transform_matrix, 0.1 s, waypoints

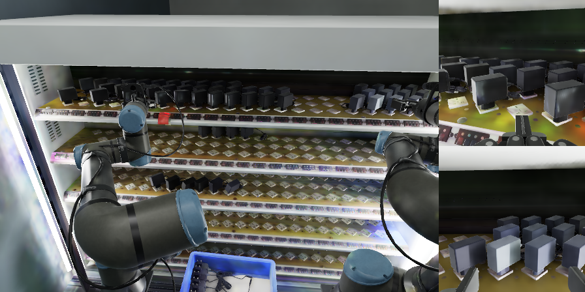R 439 -595 571, 99 0 -11, 1 -100 0, 88. L 442 404 538, 96 25 -13, 25 -97 0, 0. Camera -563 0 889, 88 8 -47, 9 -100 0
right matrix: 0.106 0.005 0.994 0.439 0.005 -1.000 0.005 -0.595 0.994 0.005 -0.106 0.571; gripper: 0.088
left matrix: 0.121 0.253 0.960 0.442 0.032 -0.967 0.251 0.404 0.992 0.000 -0.126 0.538; gripper: 0.000

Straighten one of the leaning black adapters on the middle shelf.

right matrix: 0.099 0.004 0.995 0.440 0.002 -1.000 0.004 -0.595 0.995 0.002 -0.099 0.571
left matrix: 0.088 0.261 0.961 0.437 0.026 -0.965 0.260 0.359 0.996 0.002 -0.092 0.451
